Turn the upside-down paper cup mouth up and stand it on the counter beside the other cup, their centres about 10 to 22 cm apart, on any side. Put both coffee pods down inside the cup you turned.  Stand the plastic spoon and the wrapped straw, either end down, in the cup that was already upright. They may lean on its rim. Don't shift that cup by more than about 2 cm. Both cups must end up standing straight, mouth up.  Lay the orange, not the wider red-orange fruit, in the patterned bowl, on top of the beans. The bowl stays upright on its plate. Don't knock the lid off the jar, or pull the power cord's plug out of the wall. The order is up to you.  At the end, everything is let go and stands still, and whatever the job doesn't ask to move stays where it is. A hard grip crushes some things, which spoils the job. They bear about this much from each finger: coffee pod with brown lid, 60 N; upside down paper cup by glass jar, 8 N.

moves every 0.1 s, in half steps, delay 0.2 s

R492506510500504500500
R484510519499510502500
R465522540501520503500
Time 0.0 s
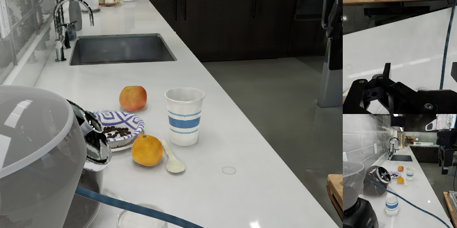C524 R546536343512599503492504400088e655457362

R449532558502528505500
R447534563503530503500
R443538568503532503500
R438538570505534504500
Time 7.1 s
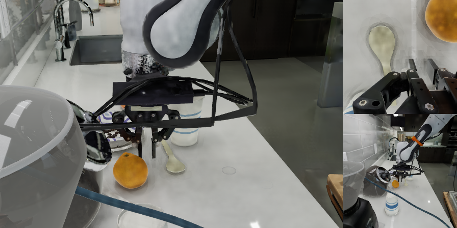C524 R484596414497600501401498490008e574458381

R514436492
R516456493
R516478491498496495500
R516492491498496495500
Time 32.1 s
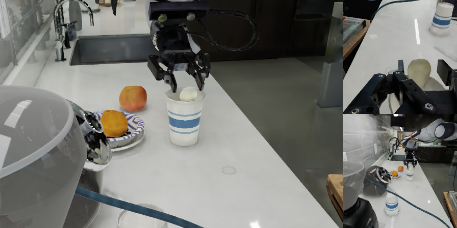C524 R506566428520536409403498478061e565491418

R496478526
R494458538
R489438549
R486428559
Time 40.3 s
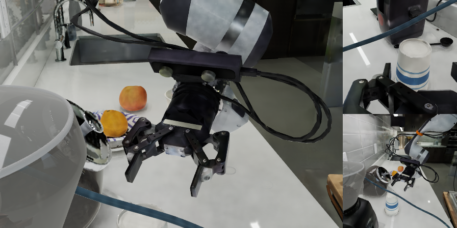C524 R492572346466536413407500536088e583453378

hold
R499502491
R496506483500496500500
R489518463500494500500
R480528447500490500500
R475536439500490500500
R471540437500492500500
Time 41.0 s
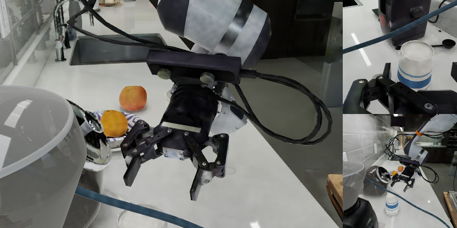C524 R491572342469535412406500533088e581454377

R473538444
R474534451
R481524471
R487516489
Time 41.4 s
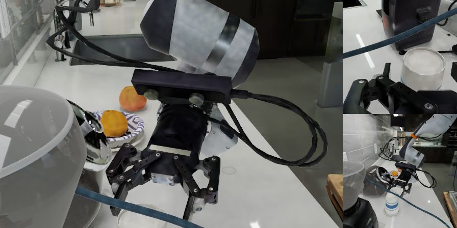C524 R488577331473534410404501529088e575457377

R491508501504502501482
R493506506504502501482
R497502503502502501486
R499502502
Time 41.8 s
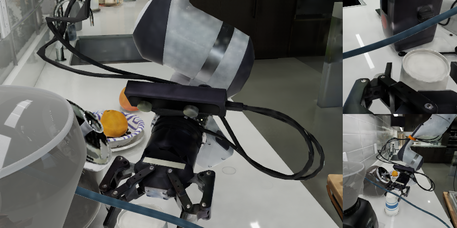C524 R486579330472535410405500530072e573458377

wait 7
R503502499
R503504499
R502510501
R502514501
R502518501
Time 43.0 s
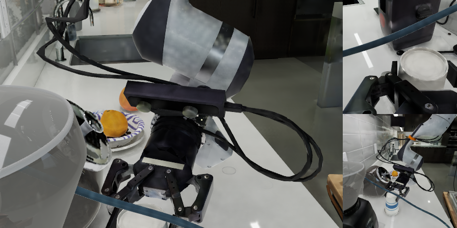C524 R486579330472535411405500530070e573458377

R500520500
R499522502
R497522501
R495522502
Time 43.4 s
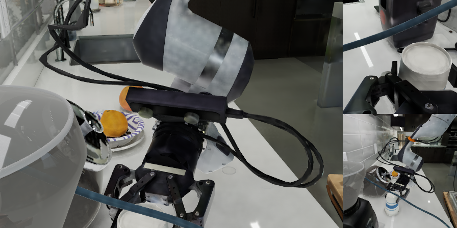C524 R487582330472535411405500530070e571459378

R493522502
R492516503
R492512503
R494512504
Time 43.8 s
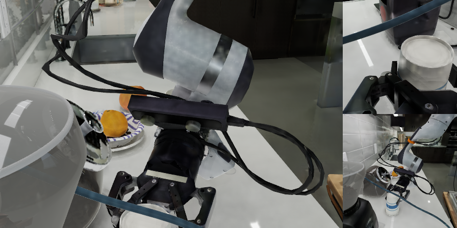C524 R487584330472535411405500530071e570460378

R494512504
R494508504
R495504507
R496492511
R496480516
R498466523
R501452524
R506454517
R511458511
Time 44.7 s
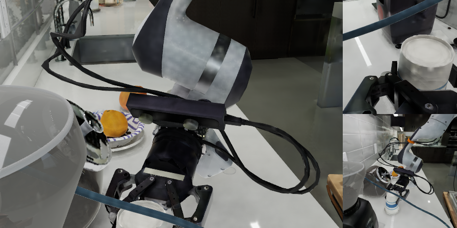C524 R485583333470535411405498532071e570460378

R513464505498496495500
R516470502498496495500
R516474502496496494500
R514476501498498495500
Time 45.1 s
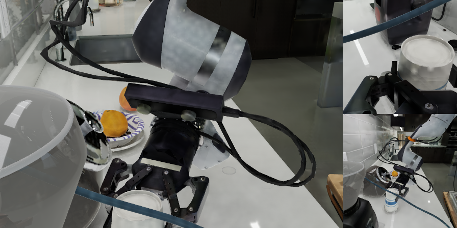C524 R485581333471536411405498531071e572459378

R512482503
R510490502
R506496500
hold
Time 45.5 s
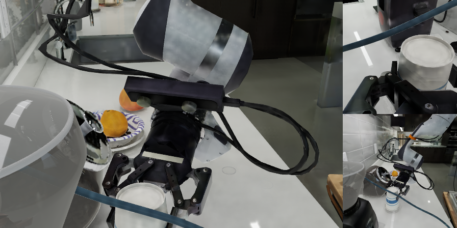C524 R486578334472536411405500530071e574458377

hold
R498504499
R496502500
R496502500
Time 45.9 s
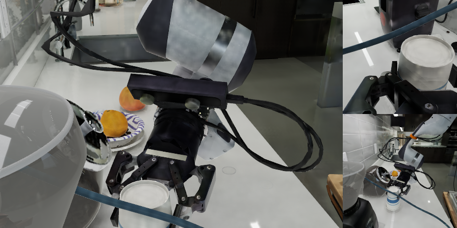C524 R487578334472536411405500530071e575457377

R496502500
R496502500
R496502500
R496502499
R496502499
R503504510504498501500
R510504519509496499500
R526506543520492497500
R539504565532490495500
R533500558529494496500
R540496563534494496500
R551498567539492494500
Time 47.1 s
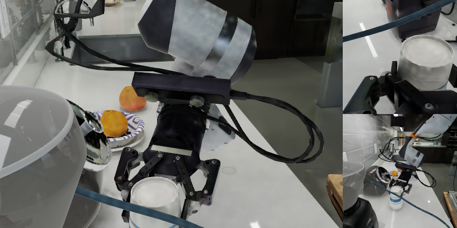C524 R491579341478544413403499524071e577456377

R549502560536494495500
R552500565541494495500
R556500571543492495500
R551500561538494496500
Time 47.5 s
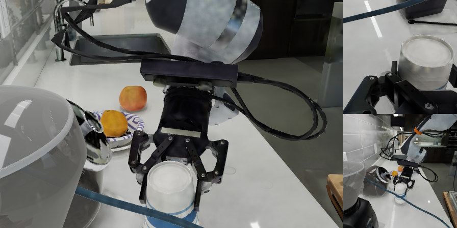C524 R498580351485560422402498518071e584452375

R550498565540492496500
R551498572545490496500
R550498575550488494500
R545496576552488494500
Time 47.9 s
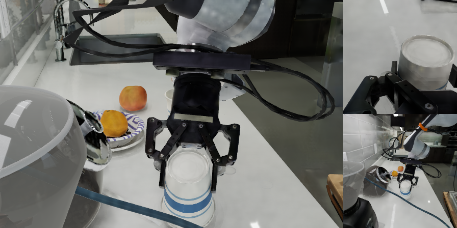C524 R505581361492575434401499510071e591449372

R534502556545490496500
R526510538537492498500
R515520506525496501500
R507526481514498501500
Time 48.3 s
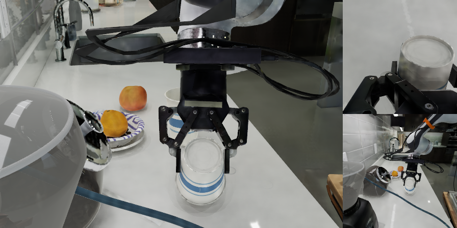C524 R510582371499587451400501504071e596448370

R503526465509500504500
R501526460506500502500
R497526458
R495528459
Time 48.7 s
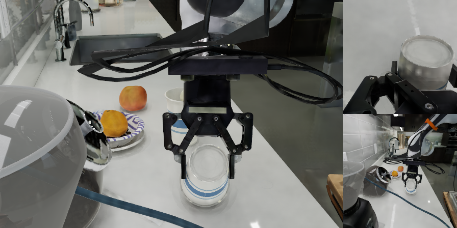C524 R511584368500589454400501503071e596448369

R494536465
R496542471
R495548479
R496554483
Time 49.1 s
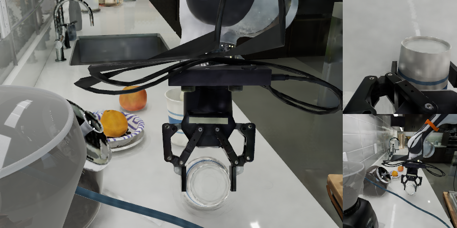C524 R511586363500589454400501502071e595448368

R496542488
R495530491
R494518493
R491510494502500507500
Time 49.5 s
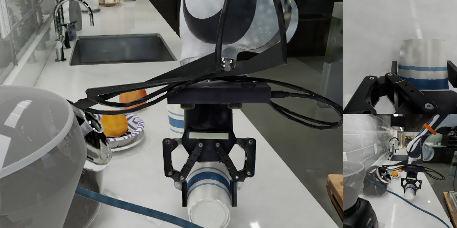C524 R511592361501589455400503504071e592449369

R491492494510500506500
R491478494519498507500
R496468500531494508500
R501458509544494509500
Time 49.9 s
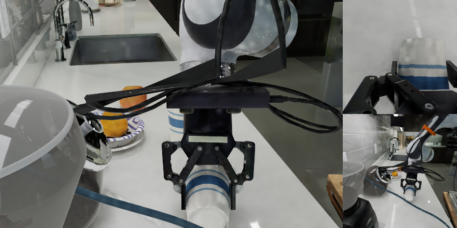C524 R510592361500590457400501504071e592449368

R505460519549490513500
R508466524551488518500
R510474530550486520500
R510478534550486520500
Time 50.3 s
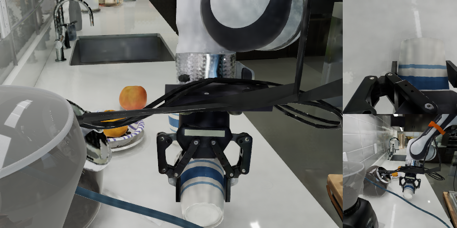C524 R508588364497597477400497497071e597447365

R508480533548486519500
R507480537548486519500
R506480539548486519500
R505480541548486519500
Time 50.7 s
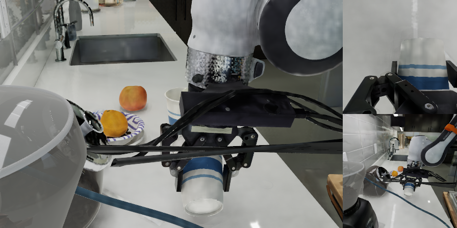C524 R508586369489599505402490485071e604446361

R503482542547486518500
R501482541547486518500
R496484548547484518500
R491486550548484519500
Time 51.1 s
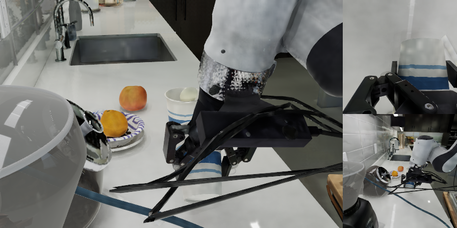C524 R508584374480594528404487474071e606446357

R484492556547484518500
R477494560547484516500
R463498567548484515500
R453502572548484515500
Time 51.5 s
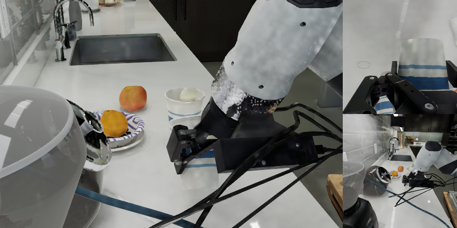C524 R507584383469582548408488462071e603447355

R442510572546484514500
R435518571542484512500
R433528566539486511500
R435536562535486509500
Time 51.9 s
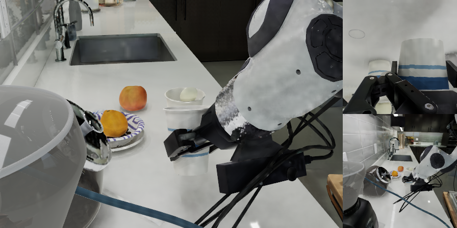C524 R501583396459563566413494452071e595448363

R448544546526488506500
R460552530516492502500
R473554513508496501500
R480552501
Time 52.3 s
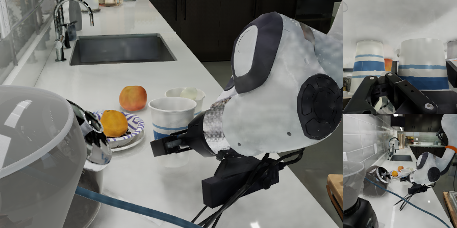C524 R495587405454551572415499447071e585453378

R487538495
R490524492
R491512494
R493504497
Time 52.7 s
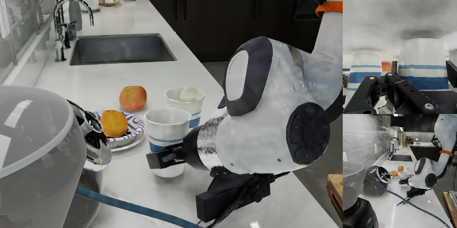C524 R494592405454551573415499447071e579456385

R493502497502498501518
R494504498502498501518
R496504499502498501514
R498504499500498500505
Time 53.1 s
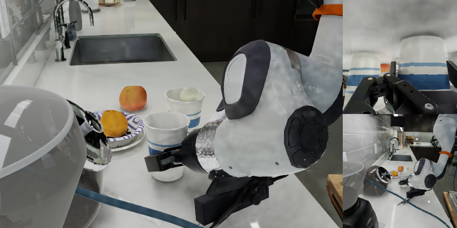C524 R494592404453550573416499446084e578457385

R507496488
R513486477
R532466452e539468449
R550444432e568450404
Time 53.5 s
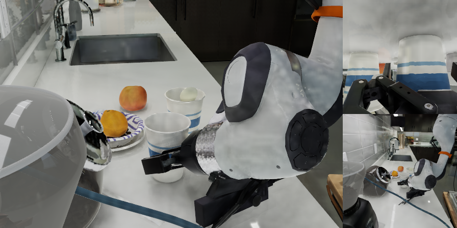C524 R493593403452550572416499445088e579457384

R560412429
R565386439
R554402472507500498500
R541424499512498498500
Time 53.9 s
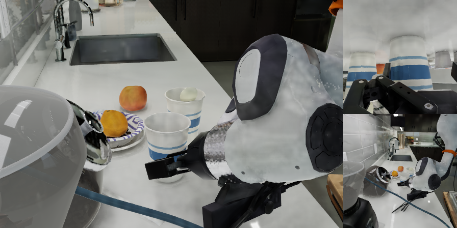C524 R497585390453554570416496446088e587452372

R533456515512498498500
R528484515507500494500
R523500511503500493500
R520504508501500492500
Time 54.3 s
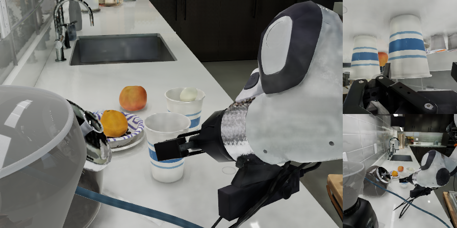C524 R500577390451549572416496445088e597448358

R515502506500500494500
R509498506
R504496501
hold
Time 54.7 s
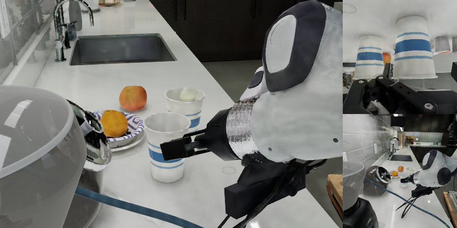C524 R502578391453551572416499446088e598448355

hold
hold
hold
hold
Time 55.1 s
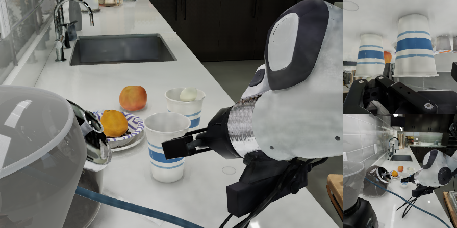C524 R502577391453550572416499445088e599448354

hold
R497500501500498496478
R495496502499494491478
R490484509497486481482
R485470516498478473492
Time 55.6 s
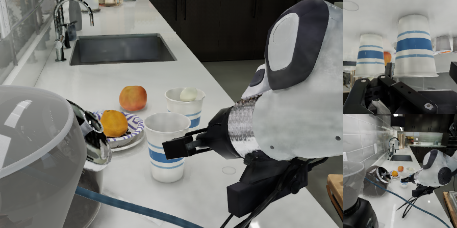C524 R502578390453552571417502444070e601448352

R479456522498472467500
R478446524499470465500
R476446523499468463500
R476448523499466463500
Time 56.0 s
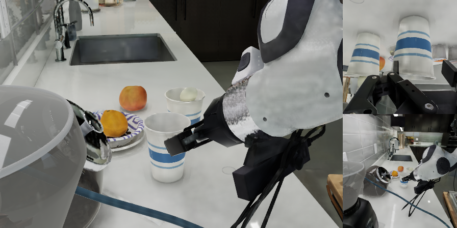C524 R500574392455563563427514433066e605448348

R474456522498464463500
R474466522498462463500
R470476521495460464500
R467486517495460464500
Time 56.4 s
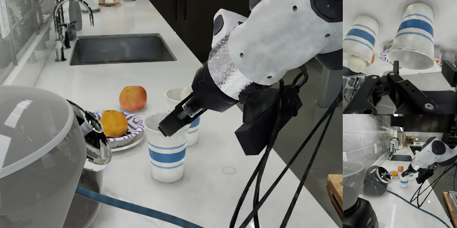C524 R497567396457571555441524423066e609448347

R464500514492458465500
R461514512490458464500
R454528512489456463500
R450538513486456464500
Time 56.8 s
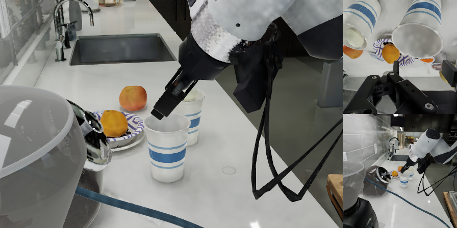C524 R492562399458578546462531413066e609447352

R444546512484454464500
R441554513483454466500
R439560513483452466500
R439564513486452464500
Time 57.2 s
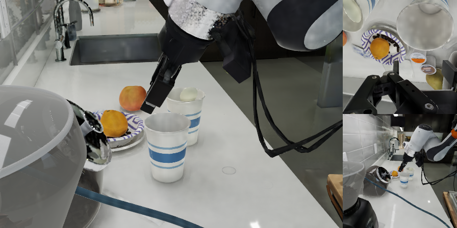C524 R484562403461587531490529405066e603447362

R442566512487452463500
R442566512486452460500
R441566509483452461500
R439564508483452461500
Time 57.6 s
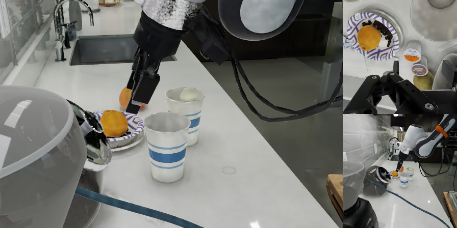C524 R476565406465592520513525404066e595448370

R456558502486466469500
R459556501486468471500
R467556498486470471500
R471552497486470471500
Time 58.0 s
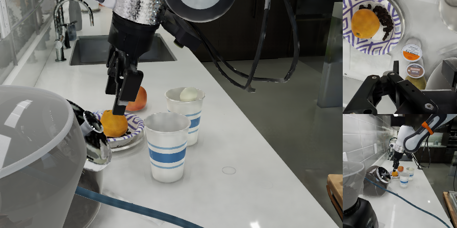C524 R468568409473596510534519408066e586452378

R478546496488478476500
R483544493489482479500
R488544491489484479500
R491542490489484479500
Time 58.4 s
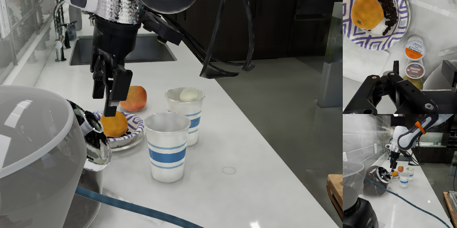C524 R463570411478598504546514412066e581455383

R492542493489484479500
R492542493489484479500
R492542493489486479500
R495542491491488479500
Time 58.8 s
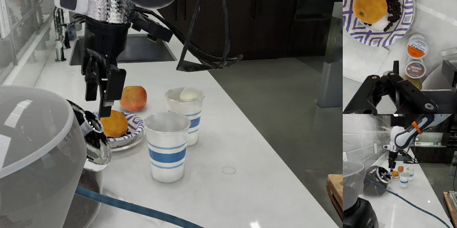C524 R460572412483599501554510416066e577458387

R500540489492492482500
R506538490493494484500
R511536487495496485500
R516536487495498485500
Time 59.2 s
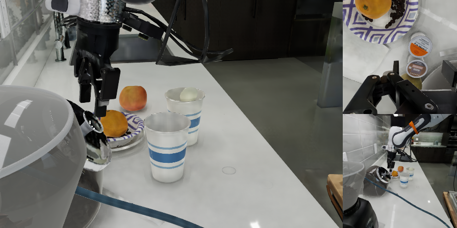C524 R458572412485599498557507418066e575460388

R516534487495498485500
R518534488495498485500
R513530490496498488500e482512502
R509522495499498491500e486510499
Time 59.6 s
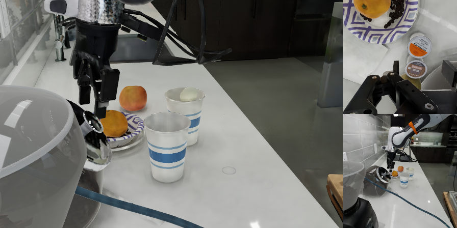C524 R459574412487599497557505418066e574461389

R503512497
hold
hold
R501496503
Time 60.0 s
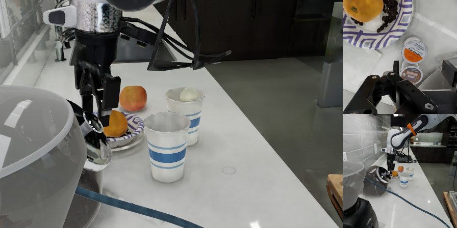C524 R460577410491600495558501419066e572462390

R503496503
R505498504
R504498501
R504496501
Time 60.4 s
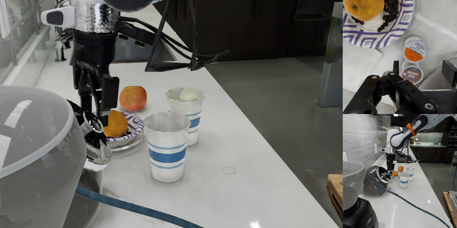C524 R459577411491600496558502419066e571463389

R504496500
R503496499
R504496500
R504498500
R504500500
R505502498
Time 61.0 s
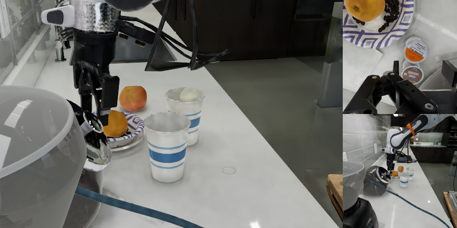C524 R459577411491600496558502419066e571462389

R505502498
R505502498
hold
hold
